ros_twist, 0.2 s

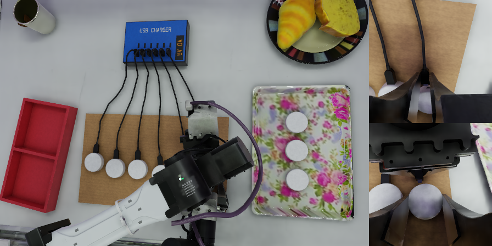R 247 -136 25, 97 -5 -25, -4 -100 3, 49. L 299 -128 28, 42 7 -90, 9 -100 -4, 12. Camera 300 -206 705, 11 19 -98, 2 -98 -19

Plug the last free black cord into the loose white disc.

right_twist: {linear: {x: -0.002, y: -0.001, z: -0.001}, angular: {x: 0.00, y: 0.00, z: 0.00}}
right_gripper: {position: 0.036}
left_twist: {linear: {x: 0.003, y: 0.001, z: 0.003}, angular: {x: -0.02, y: 0.00, z: 0.00}}
left_gripper: {position: 0.000}
